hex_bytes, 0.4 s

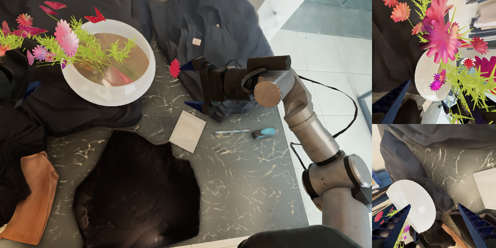R 208 711 439, -56 75 36, 42 63 -66, 102. L -159 640 392, 32 58 75, 32 -81 49, 103. Camera 851, 27 88 39, 96 -29 0

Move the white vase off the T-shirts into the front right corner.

80C684825A307C498200B8E47BC7F074E7544C4000
